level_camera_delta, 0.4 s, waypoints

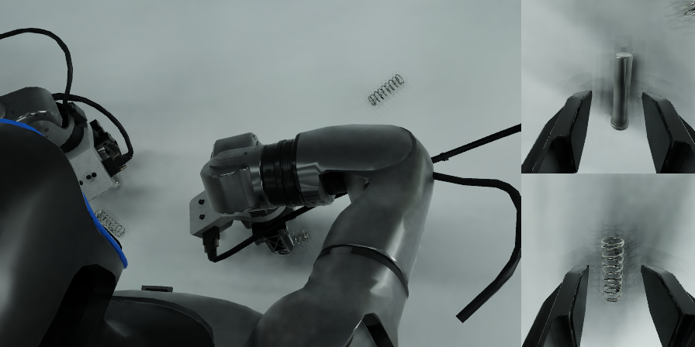R -149 687 188, 3 98 -21, -14 21 97, 38. L -406 687 309, 0 100 1, -89 0 -45, 36. Camera 708, -23 90 36, 97 25 0

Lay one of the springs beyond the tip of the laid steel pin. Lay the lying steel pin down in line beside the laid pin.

R502506497499500500462 L499507496498501500464
